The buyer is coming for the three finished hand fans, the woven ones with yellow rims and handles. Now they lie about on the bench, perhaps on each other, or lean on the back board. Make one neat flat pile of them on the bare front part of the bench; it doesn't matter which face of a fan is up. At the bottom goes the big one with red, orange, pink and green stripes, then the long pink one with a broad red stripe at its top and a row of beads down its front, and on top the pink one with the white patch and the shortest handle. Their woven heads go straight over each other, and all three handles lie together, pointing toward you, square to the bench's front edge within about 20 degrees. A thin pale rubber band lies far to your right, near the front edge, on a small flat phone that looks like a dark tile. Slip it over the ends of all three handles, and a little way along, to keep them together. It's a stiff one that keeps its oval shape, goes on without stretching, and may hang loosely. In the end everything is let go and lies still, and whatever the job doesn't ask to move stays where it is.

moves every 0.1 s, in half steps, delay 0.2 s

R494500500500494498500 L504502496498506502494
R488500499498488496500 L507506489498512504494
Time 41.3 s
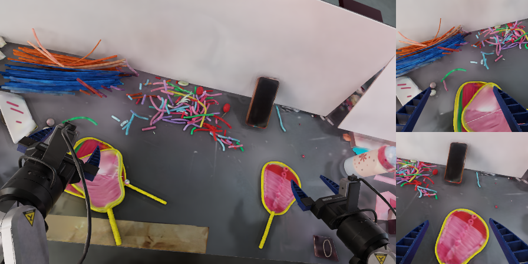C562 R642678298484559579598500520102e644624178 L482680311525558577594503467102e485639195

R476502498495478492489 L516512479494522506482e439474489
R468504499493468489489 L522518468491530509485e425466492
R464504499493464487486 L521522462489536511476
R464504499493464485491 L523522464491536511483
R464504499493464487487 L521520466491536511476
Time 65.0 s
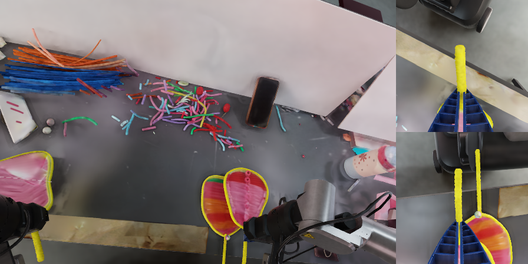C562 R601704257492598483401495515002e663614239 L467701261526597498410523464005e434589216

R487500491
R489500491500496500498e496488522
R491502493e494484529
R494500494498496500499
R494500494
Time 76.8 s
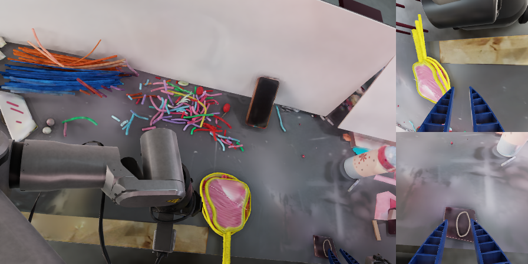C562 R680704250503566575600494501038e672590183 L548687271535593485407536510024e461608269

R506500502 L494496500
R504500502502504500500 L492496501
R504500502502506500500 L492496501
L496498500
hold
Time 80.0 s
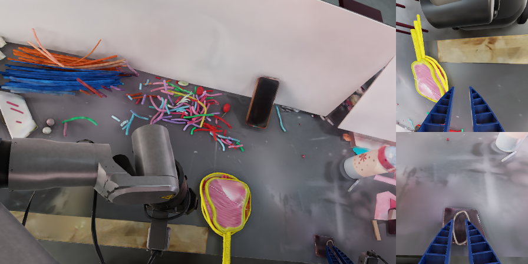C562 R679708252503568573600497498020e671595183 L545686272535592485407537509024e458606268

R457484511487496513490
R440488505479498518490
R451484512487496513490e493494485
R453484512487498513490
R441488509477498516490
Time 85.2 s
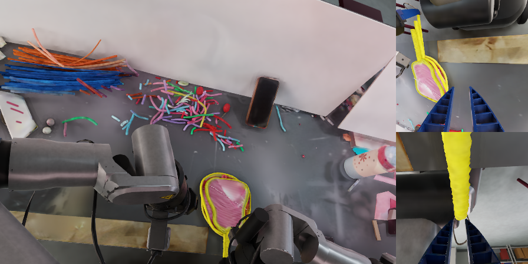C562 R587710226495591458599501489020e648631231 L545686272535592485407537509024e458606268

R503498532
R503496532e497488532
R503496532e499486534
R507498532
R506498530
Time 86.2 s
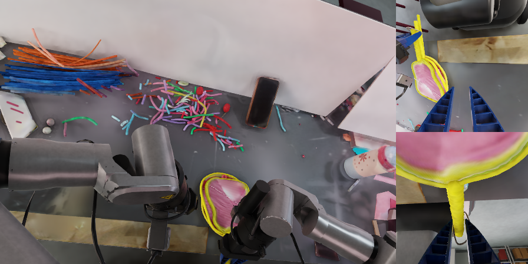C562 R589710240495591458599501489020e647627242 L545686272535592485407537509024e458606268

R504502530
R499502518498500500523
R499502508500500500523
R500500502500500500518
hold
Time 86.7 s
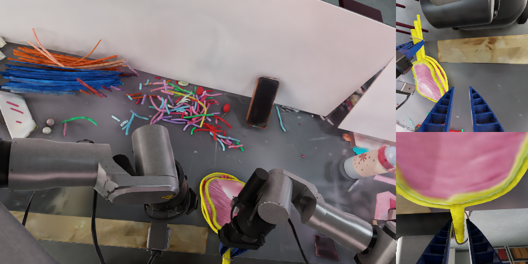C562 R590710246495591458599500489031e646626246 L545686272535592485407537509024e458606268

R500492504
R501486508
R501470518
R502458522e510474527
R516448525e524464526
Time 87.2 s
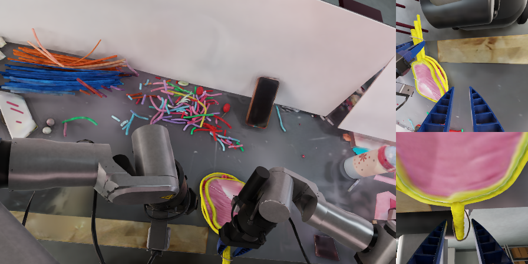C562 R590708246495590458599500490042e647625247 L545686272535592485407537509024e458606268

R534446521
R559444511
R577444506
R588446501
R588446499e567426479
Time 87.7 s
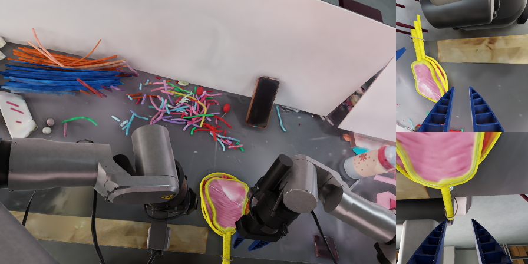C562 R598695250495590458599501490042e654616250 L545686272535592485407537509024e458606268

R552468500e539448491
R518492505
hold
hold
hold
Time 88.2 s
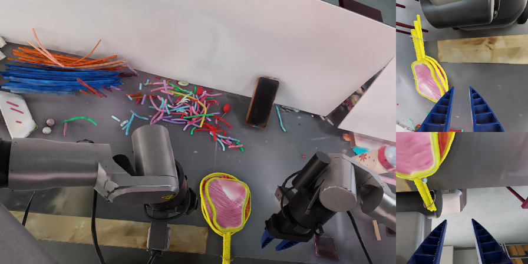C562 R611687250495591458599500489042e665605246 L545686272535592485407537509024e458606268

hold
hold
hold
hold
hold
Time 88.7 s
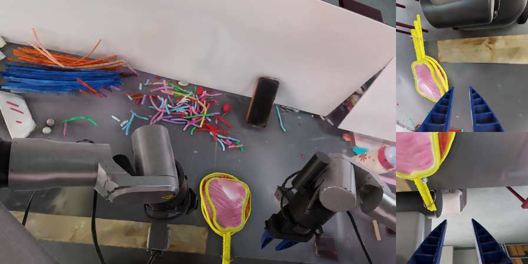C562 R611687250495591458599500489042e665605246 L545686272535592485407537509024e458606268

hold
hold
hold
hold
hold
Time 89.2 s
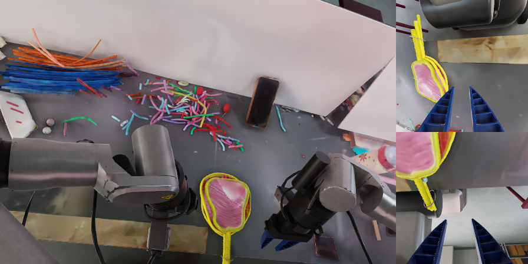C562 R611687250495591458599500489042e665605246 L545686272535592485407537509024e458606268

hold
hold
hold
hold
hold
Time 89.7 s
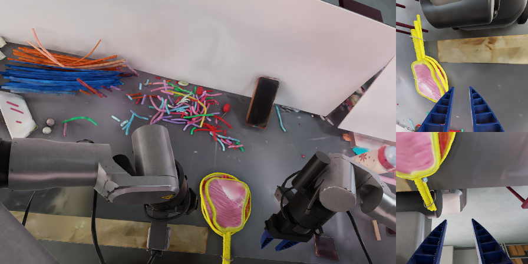C562 R611687250495591458599500489042e665605246 L545686272535592485407537509024e458606268

done
